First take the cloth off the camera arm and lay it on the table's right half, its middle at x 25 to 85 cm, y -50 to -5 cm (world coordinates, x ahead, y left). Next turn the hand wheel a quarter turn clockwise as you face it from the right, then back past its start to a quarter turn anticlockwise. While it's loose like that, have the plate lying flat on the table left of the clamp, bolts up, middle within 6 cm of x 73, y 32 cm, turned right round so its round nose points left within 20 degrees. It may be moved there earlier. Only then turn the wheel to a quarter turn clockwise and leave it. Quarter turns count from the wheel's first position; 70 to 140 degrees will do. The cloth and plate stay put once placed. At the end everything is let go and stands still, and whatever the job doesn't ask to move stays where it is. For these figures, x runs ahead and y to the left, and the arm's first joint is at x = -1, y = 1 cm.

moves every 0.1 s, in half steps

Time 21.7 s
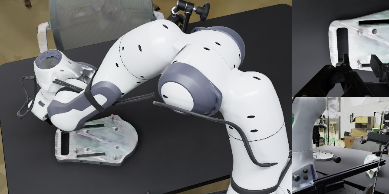C555 R437790415499600501600501503042e527659372

R418546503498484497500
R432548505499490498500
R444548506
R451548505
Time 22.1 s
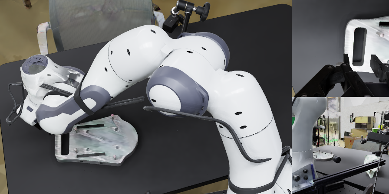C555 R428795414499600501600501509042e522665375

R457546506
R462542507
R466538509
R471534508
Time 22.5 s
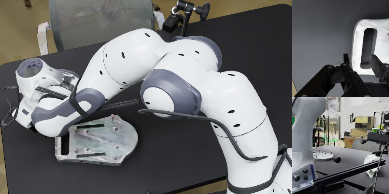C555 R424798413499600500599501510042e519669376

R472532509
R473532508
R475532507
R481530508
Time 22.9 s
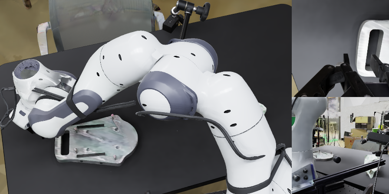C555 R422799413499600500599501511042e517671377

R485526510
R489524509
R489522509
R491520507
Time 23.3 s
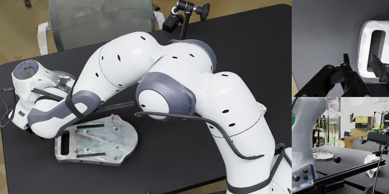C555 R421800414499600500599501511042e516673377

R491520507
R492518506
R492514503
R497508502
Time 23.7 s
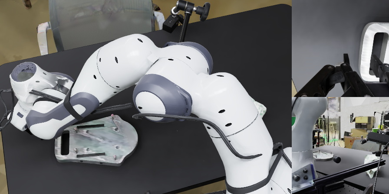C555 R420803414500600500600500509042e515675377

hold
hold
R502494499
R502496499
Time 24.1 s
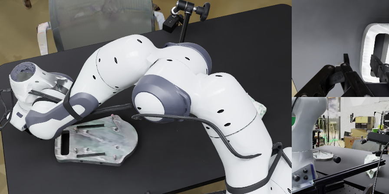C555 R420803415500600500600500509042e515676378

R503496498
R503496498
R503496498
R503496498
R503496498
R503496498
R523506494
R544516491500498500500
R542534492
R533544497
R517536499
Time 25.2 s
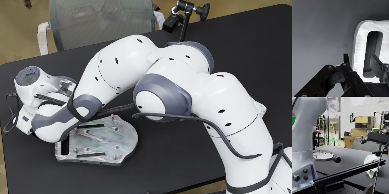C555 R425807414503600500599497510042e515675378

R506538501
R497540500499500506500
R494536502499500506500
R493536501501500507500
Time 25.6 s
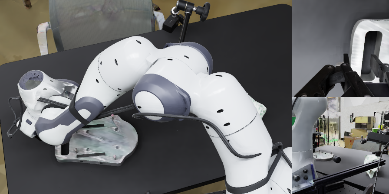C555 R427810413503600500599497510042e515676378

R494536502501500507500
R491530502501500507500
R493526501501500507500
R493524501501500507500
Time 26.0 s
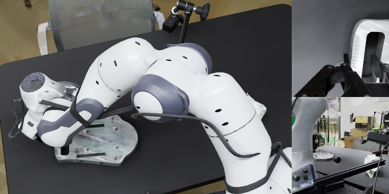C555 R427813413503600500599497510042e515677379

R493520501501500507500
R493518501501500507500
R491516502501502507500
R491514502501502507500
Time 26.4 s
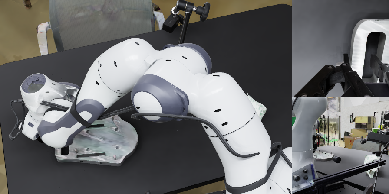C555 R427813413503600500599497510042e515678379

R491514502499500506460
R493514501499500506460
R496512501499500506462
R497508502500500503472
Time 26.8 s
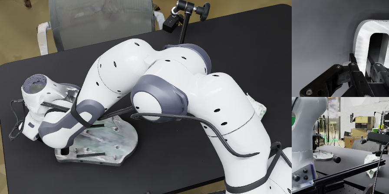C555 R427814413501600500599499510021e514678379

R498506501500500503478
R498506501500500503478
R498506501500500503478
R498506501
R498506501
R498506501
R498506501
R498496501
R498486501
R498486501
R498486501
R498486501
R498486501
R498486501
R500486500
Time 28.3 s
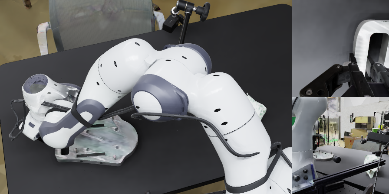C555 R426814413500600500600500510022e515678380

R500486500
R500488500
R499490498
R499492498
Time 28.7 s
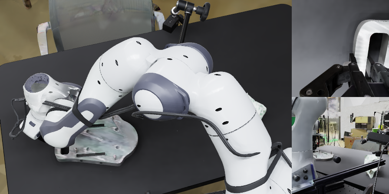C555 R426814413499600500600501509022e515678380

R499492498
R499492498
R499492498
R499492498
R499492498
R500492500
R500494500
R501496502
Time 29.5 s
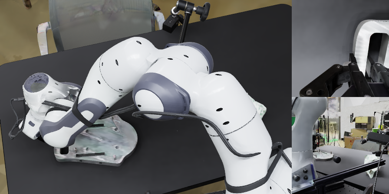C555 R426813413499600500600501510022e515677380

hold
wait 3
R505502513499508498490
R508502524499518498490
R514502545499534498490
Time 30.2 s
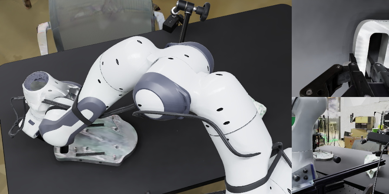C555 R426812414499600500600501508021e516677380

R521504560500548497490
R526508569500558497490
R526510569500562497490
R526512566499564498490
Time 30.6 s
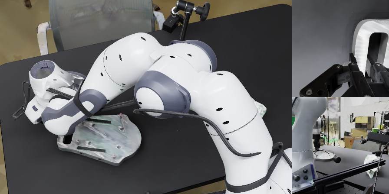C555 R430811424500600500599500485022e517677381

R525514564499564498490
R524516563499566498490
R522516564499566498490
R521518565499566498490
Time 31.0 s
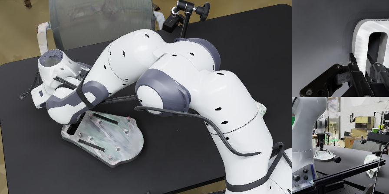C555 R436811434500600500591500458022e518678383

R519518566499564498490
R519518566500564500490
R520518568500564500490
R520518568500566500490
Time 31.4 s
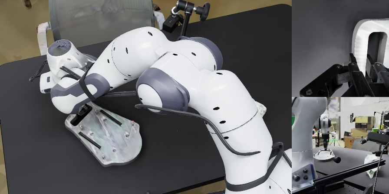C555 R441811443500600500575500434022e519679384

R521518570498566501490
R521518570498566501490
R523518571500564500490
R523518571500564500490
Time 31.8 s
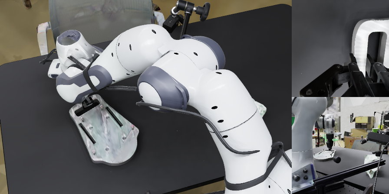C555 R446811453500600500554500416022e520681387

R523518571500564500490
R523518571500566500490
R523518571500566500490
R525518572500566500490
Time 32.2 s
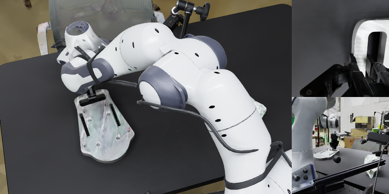C555 R452811462501600500528500404022e521683389

R525518572500564500490
R527518570500564500490
R528518572501564502490
R528518572501564502490
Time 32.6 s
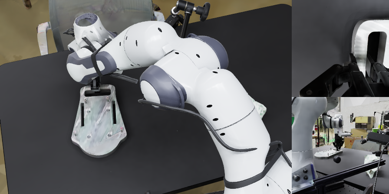C555 R458811470500600499501499400022e522685391

R530518571501566502490
R531518569502566499490
R531518569502564499490
R531516569502564499490
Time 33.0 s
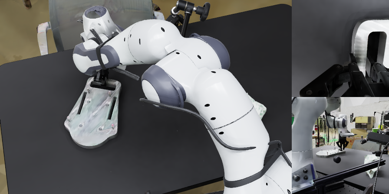C555 R464811478501600499472499404022e523688393

R531516569503564500490
R533518568503564500490
R535518567503566500490
R533518565503566500490
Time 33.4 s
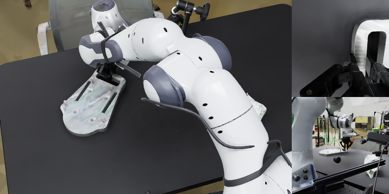C555 R470811485501600499447499415022e525690395

R535518564503564500490
R534518563503564500490
R535518561503564500490
R534518560503564500490
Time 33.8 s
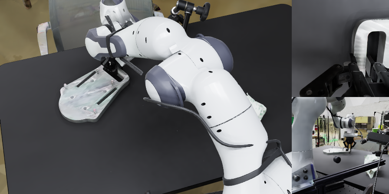C555 R475811490500600499425499433022e526693397

R534516557503564500490
R524516547502550499490
R522516544502546499490
R519516541503542498490
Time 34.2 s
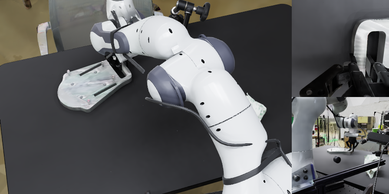C555 R480811494500600498413499451022e527695398

R519518541504542499490
R516518536504534499490
R516518536504532499490
R517518535504532499490
